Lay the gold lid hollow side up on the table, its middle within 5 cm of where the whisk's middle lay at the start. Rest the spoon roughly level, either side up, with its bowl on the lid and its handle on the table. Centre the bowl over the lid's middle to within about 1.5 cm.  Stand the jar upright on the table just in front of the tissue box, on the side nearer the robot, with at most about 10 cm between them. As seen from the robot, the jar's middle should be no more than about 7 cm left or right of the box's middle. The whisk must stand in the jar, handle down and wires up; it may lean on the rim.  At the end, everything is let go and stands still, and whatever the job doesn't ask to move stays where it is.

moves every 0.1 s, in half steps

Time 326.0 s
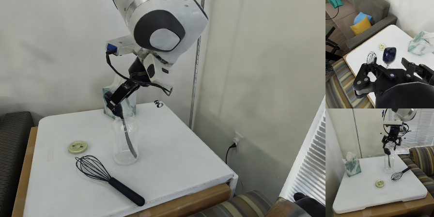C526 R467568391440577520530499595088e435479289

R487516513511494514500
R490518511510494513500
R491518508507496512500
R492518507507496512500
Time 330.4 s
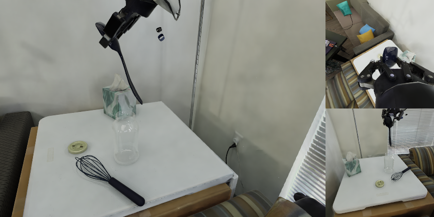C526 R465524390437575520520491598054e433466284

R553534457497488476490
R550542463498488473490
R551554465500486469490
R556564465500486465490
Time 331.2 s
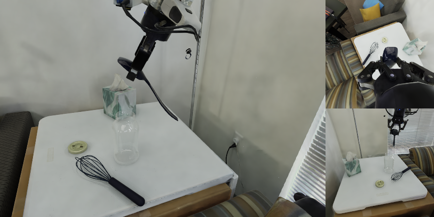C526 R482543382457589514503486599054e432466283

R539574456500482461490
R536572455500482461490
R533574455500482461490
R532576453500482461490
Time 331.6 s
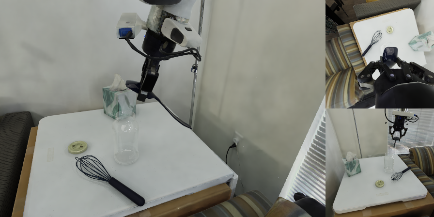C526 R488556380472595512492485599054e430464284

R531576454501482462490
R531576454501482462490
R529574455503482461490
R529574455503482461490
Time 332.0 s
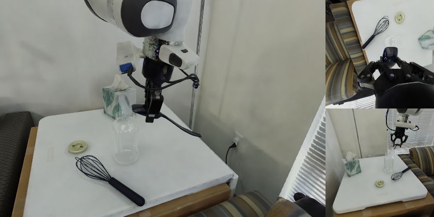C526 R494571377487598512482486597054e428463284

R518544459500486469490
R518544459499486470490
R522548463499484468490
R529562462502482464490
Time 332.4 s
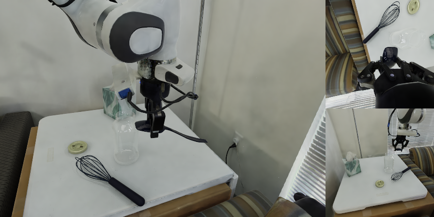C526 R497581373499599512474488596054e427463285

R521548469502486471490
R524554470502484471490
R529560471502484468490
R534570471502482464490
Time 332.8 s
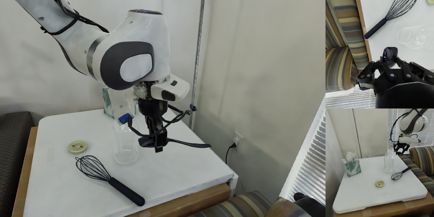C526 R501591371511599513467491594054e427465287

R525552476500486472490
R522556478501486474490
R522558482503484473490
R524556481503484473490
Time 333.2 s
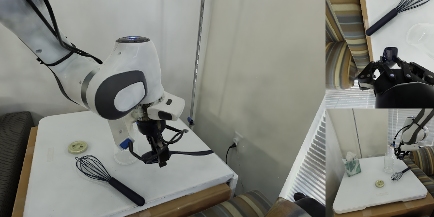C526 R504602368520597515461494592054e428471291

R520560483502486476490
R515554486501488478490
R513546490500490481490
R513528495500490484490
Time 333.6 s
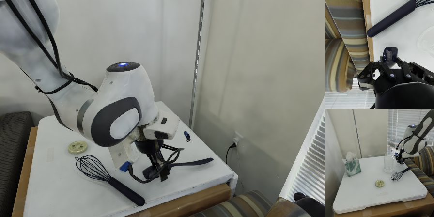C526 R505612366526595515457497590054e428477294

R512520497501492486490
R514512501502494487490
R515508502502494487490
R514506503503494489490
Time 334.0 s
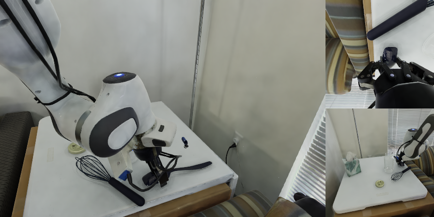C526 R505617366528595516455498589054e428481296

R514506503503494489490
R514506503503496489490
R514508503501496490490
R511506503501496490490
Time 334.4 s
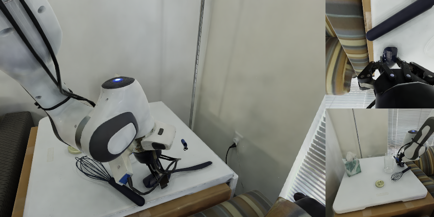C526 R505618366529594516455499589054e428482296

R511504503501496490490
R509504499502496492490
R509504499500496493490
R508504498500498493490
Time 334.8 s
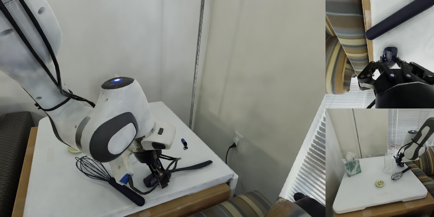C526 R506618367530594517454499589054e428483297

R508504498500498493490
R506504499501498495490
R505504497
R502504496
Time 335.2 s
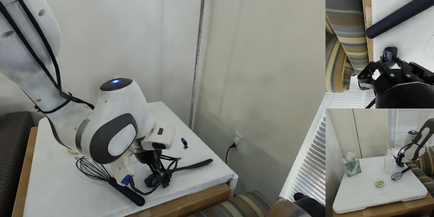C526 R506618367532593518453499588054e427483297

R500504496
R500504496
R497504495
R497504495
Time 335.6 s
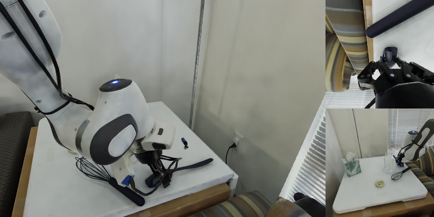C526 R507618367532593518452500588054e427484297

R497502495500502500535
R497502495500502500535
R497500495500502500535
R498498497500502500526
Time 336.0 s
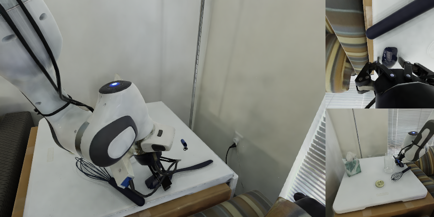C526 R507619367533593518453500588071e427484297

R499458498498500501517
R501418502500498500507
R492376507498496501500
R481348507498494504500
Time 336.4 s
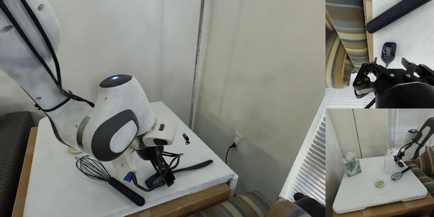C526 R508613369534592519452500588088e427481296

R455334506494490506500
R435328504493486509500
R438372493493488509500
R432374491492486510500
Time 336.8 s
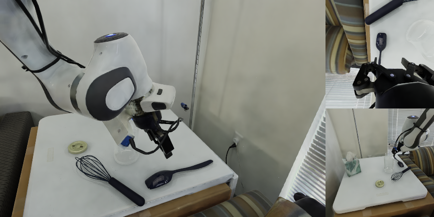C526 R504594374533592521448499586088e422467292

R427374495492484510500
R415362506492480510500
R403352513492478510500
R395372516492480510500
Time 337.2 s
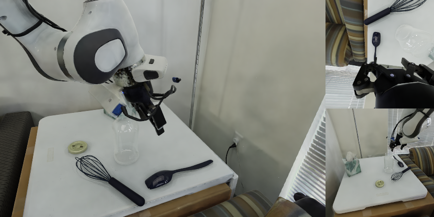C526 R496577379530593521443500582088e417458288

R393398515493480509500
R399424511493482509500
R423448499492486507500
R433464498494488506500
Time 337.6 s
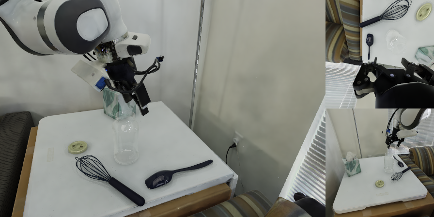C526 R485568385527594522437500578088e411452286

R441474495494490506500
R442480497494490506500
R446480495494492506500
R450478495496492505500
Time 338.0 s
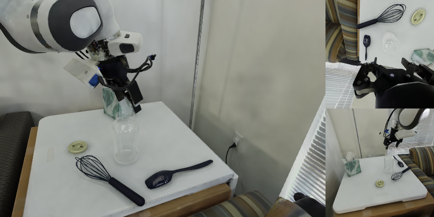C526 R479569387525594522435500576088e410452286

R458478492496494505500
R462478490496494505500
R463478489496496505500
R464478491496496505500
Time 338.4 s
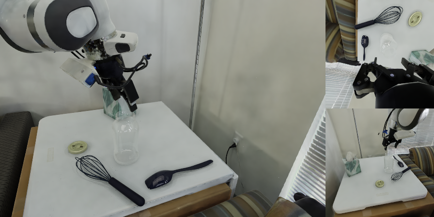C526 R476569389524594522433500574088e409452286

R463478492496496505500
R468478489496496505500
R473478486495498503500
R479478484
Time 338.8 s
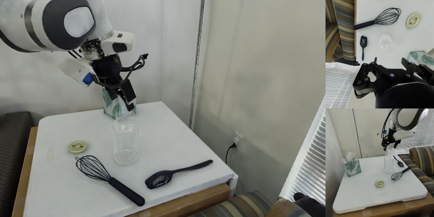C526 R474569390524594522432500573088e408452287

R481478483
R483476482
R484476481
R485476483
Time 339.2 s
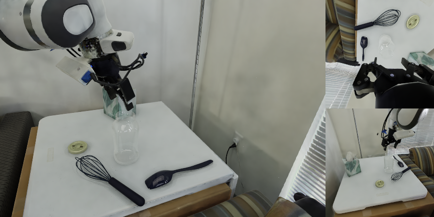C526 R474569389524595521432501573088e408452286

R487482487
R489490490
R491498493
R496502498
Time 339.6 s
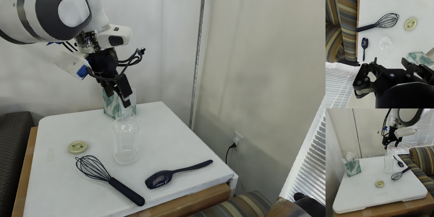C526 R472566387523595520432501573088e407449284

R500504500
R502502503
R503502505
R503502505
R503502505
R503502505
R503500505
R503500505
R505502504
R505500504
R503500505
R503500505
R505500504
R505502504
R511526510
R514544515
R516558519
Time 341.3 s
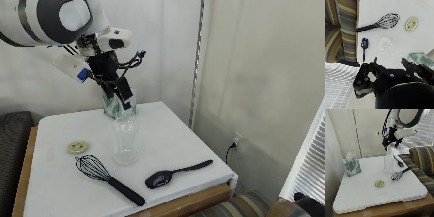C526 R472569387523595520432501574088e408450285

R515550517
R513544518
R513536518
R510532517
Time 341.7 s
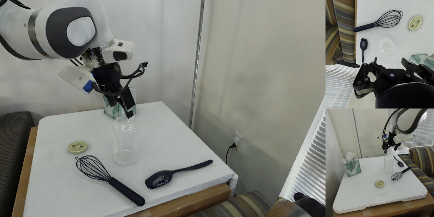C526 R474575389523595520432501573088e410454289

R510528517
R509526515
R508524514
R508524514
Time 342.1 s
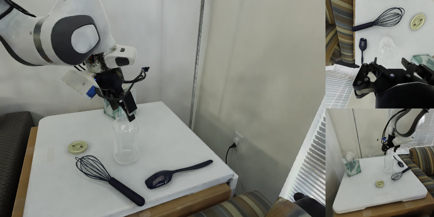C526 R475578390523595520432501573088e411457290

R507524512
R505520513
R504514511
R503508510
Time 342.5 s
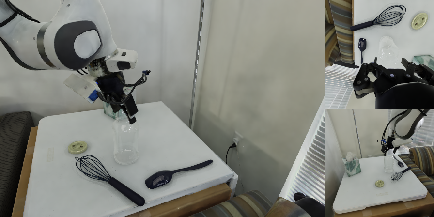C526 R475581390523595520432501573088e411459291

R502504508
R501504506
R500504504
R499504503
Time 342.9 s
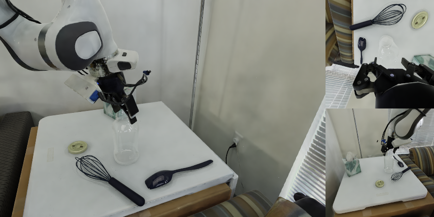C526 R476581391523595520432501573088e412459292

hold
hold
hold
R500498500501498502460
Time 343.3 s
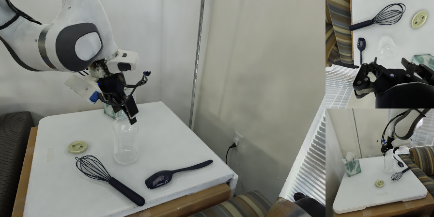C526 R476581391523595521433500574087e412459292

R500500500500498500460
R500500500500498500460
R500500500500498500460
R500500500500498500460
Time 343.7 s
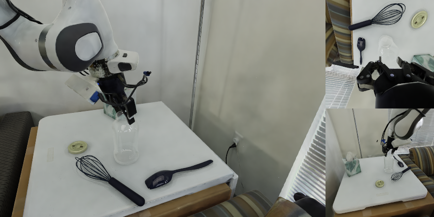C526 R476581391523595521432500574060e412459292

R499500498500498500460
R499500498500500500460
R499500498500500500460
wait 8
R495464503500486500490
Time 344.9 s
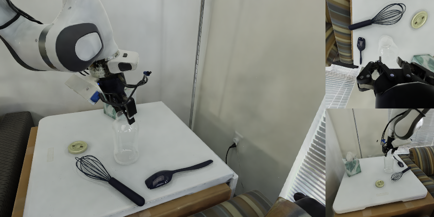C526 R476581391522595521431500573060e412459292

R492428507500472500490
R475410529500458500490
R462398546500452500490
R447418559498454501490
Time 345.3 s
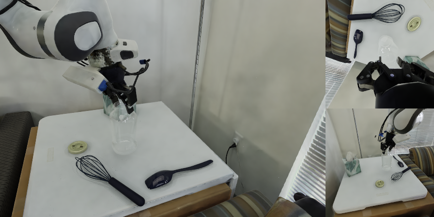C526 R472573397518595527418500558060e414457289

R439444566497458502490
R437466570496462500490
R457480553496472500490
R462488557496474500490
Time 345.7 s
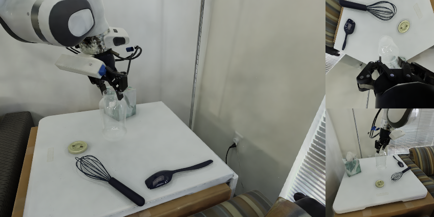C526 R462569406513595529409499541060e413457289

R464492565496472500490
R457490577497468499490
R469490565497476499490
R467490566497474499490
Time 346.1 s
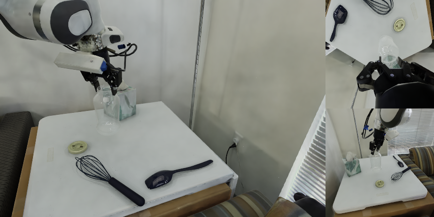C526 R455569414508595531404499528060e413461293

R465490570497472499490
R456488579496468498490
R467488566496474498490
R465494570496472498490
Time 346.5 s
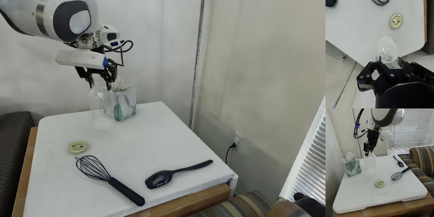C526 R447569423503595532401498514060e414467296

R462500574496468498490
R462502576498466497490
R468518568497466495490
R480530556497468495490
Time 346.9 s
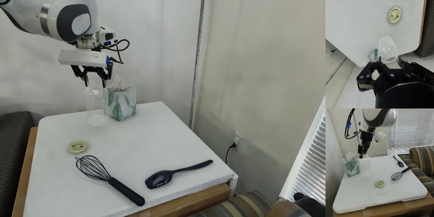C526 R441570431497595532400497499060e414474300

R489536544497472495490
R497528534497478495490
R503522524499482494490
R506516518499486494490
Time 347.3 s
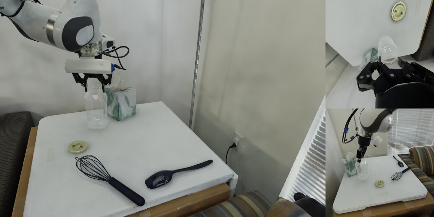C526 R438577435493595532401497487060e415483304

R507510512496488493490
R508506509497490495490
R507506508497490495490
R506506506497490495490
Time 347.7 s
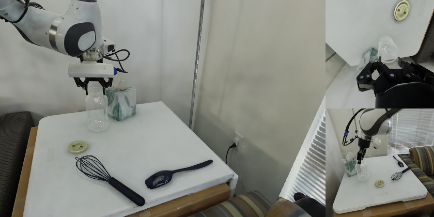C526 R438581437492594532402498481060e415487305

R505506504497490495490
R507504503495494496490
R507504500495496496490
R507504500495496496490
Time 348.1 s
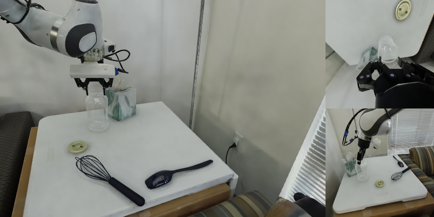C526 R438581437491594532402498479060e415488305

R506504499495496496490
R506504499494498494490
R505504497494498494490
R503502498495498496490
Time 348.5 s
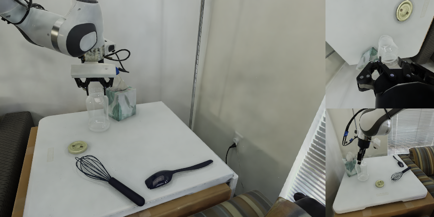C526 R439581437492595531403499477060e415489305

R502502499
hold
hold
hold
